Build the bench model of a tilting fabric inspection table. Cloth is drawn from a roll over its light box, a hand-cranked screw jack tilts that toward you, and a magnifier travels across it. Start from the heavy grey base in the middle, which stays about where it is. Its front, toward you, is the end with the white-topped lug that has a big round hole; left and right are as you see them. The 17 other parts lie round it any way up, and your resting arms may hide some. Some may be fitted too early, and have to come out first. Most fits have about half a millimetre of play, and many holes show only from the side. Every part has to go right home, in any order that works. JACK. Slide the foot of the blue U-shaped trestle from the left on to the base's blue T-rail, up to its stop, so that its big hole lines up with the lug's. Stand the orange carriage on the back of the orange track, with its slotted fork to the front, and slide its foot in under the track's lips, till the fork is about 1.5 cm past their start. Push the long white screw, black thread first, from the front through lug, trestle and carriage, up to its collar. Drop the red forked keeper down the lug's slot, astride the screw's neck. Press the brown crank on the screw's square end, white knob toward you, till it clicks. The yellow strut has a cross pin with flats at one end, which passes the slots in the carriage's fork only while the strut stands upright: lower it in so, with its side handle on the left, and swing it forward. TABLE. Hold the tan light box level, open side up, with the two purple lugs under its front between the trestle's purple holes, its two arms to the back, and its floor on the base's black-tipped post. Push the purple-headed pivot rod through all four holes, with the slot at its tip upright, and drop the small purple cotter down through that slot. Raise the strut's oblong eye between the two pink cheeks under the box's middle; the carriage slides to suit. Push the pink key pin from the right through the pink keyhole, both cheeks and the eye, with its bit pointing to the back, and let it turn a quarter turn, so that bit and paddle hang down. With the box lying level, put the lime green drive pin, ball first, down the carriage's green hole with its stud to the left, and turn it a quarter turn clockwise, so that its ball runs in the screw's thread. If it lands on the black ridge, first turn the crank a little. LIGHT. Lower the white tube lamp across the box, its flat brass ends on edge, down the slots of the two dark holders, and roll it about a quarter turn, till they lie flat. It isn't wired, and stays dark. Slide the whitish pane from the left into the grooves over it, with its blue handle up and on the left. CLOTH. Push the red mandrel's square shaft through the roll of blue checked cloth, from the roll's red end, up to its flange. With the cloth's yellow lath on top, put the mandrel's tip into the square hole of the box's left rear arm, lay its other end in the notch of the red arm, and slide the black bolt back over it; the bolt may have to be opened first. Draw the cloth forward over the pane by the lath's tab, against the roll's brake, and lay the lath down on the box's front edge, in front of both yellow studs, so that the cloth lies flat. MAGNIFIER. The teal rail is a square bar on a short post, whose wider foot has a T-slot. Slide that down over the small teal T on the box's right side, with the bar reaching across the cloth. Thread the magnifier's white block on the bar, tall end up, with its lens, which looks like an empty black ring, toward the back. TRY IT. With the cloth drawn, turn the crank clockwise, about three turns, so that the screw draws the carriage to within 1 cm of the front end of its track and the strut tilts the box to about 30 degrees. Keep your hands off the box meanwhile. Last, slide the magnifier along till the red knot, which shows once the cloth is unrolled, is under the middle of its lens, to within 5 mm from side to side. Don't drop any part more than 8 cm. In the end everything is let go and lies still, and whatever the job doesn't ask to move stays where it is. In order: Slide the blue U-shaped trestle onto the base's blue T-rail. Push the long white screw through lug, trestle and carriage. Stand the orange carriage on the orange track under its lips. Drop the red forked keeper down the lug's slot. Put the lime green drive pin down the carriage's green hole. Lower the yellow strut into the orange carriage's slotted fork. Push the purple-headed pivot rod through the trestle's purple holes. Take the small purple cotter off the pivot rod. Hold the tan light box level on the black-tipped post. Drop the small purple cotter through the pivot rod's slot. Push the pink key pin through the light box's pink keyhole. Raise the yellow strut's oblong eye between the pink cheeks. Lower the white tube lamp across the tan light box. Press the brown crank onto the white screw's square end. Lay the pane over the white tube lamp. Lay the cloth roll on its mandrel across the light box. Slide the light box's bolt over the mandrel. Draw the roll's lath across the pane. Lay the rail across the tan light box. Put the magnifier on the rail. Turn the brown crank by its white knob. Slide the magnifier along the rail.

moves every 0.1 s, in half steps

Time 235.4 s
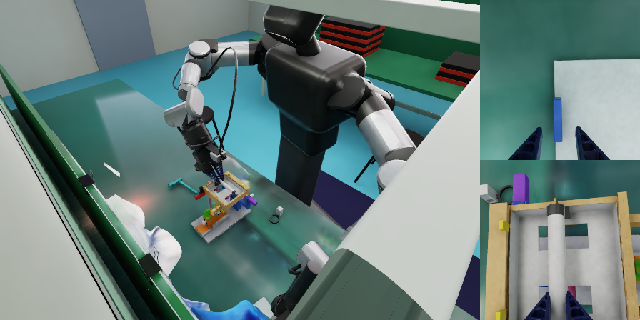C540 R484672421546583469428514432013e463587501 L525708306465591477445500584029e590606354

L493510493
L493512493
L493512496
L493508496
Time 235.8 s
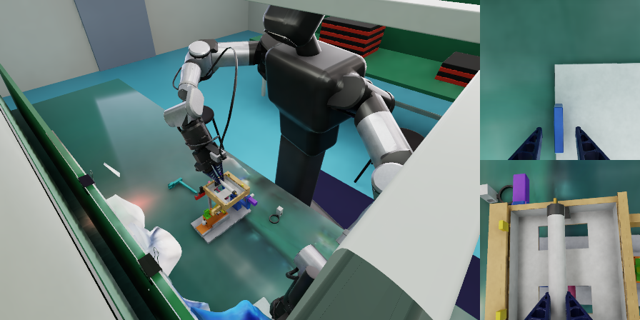C540 R484672421546583469428514432013e463587501 L524711305465591477445500584029e588609355

L493508496
L493510496
L493508496
L495506497
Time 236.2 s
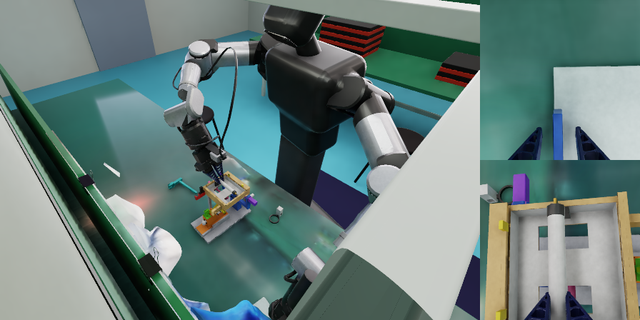C540 R484672421546583469428514432013e463587501 L523713305465591477445500584029e586610356

L497502498499500502472
L497500498499500502472
L498500499500502500486
L501500498500500500495
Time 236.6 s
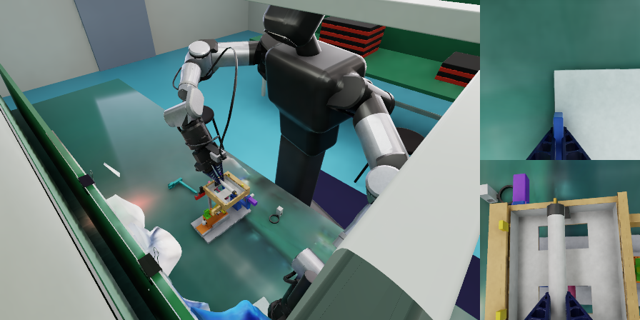C540 R484672421546583469428514432013e463587501 L522713304464590477445500584007e586611356

L501500498500500500495
L500500500500500500495
hold
hold
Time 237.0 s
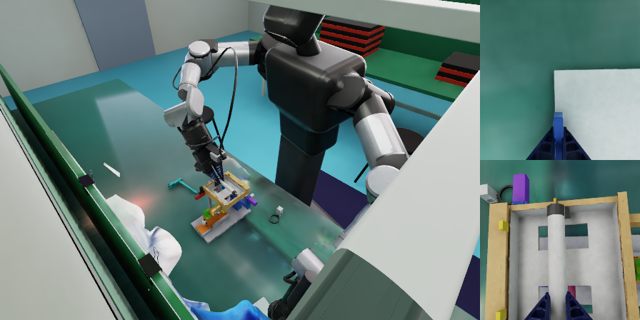C540 R484672421546583469428514432013e463587501 L522713304464590477445500584007e586610356

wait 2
R498504499 L500478500
R498508499 L500454500
R501510498 L500442514499500497494
R503508499 L495438535
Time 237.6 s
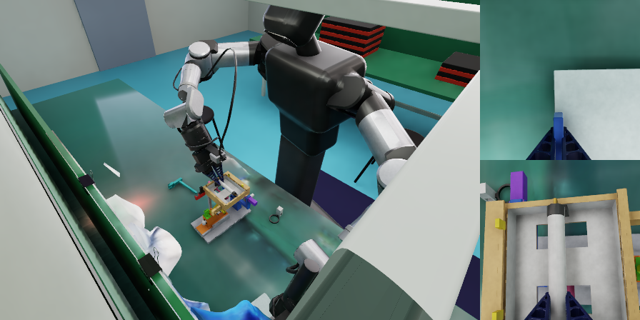C540 R484673421545583469428514432013e463588501 L523704306466591476444501583007e590604353

R501506498 L491446540501502498494
R500508500 L494462551501500498494
R500510500 L495472563500496496494
R500510500 L495476575
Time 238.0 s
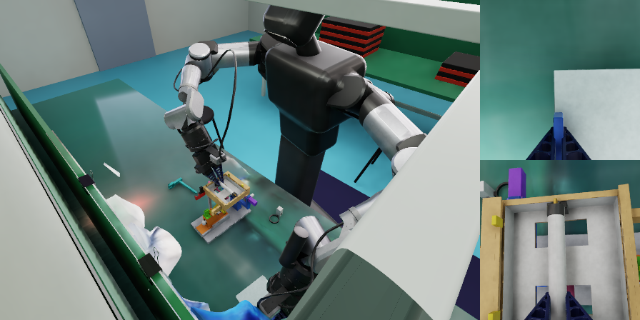C540 R484675421545583469428514432013e463589501 L522696316468592475441502581007e595596352

R500506500 L493484545
L497484543501500498494
L499476554501496498494
L491470570503498499494
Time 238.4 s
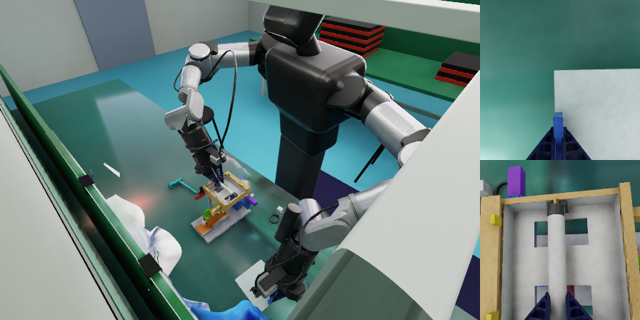C540 R484675421546583469428514432013e463589501 L522692327470592475440502580007e597592352

L493480541
L493480541
L497472553500496500494
L491468570
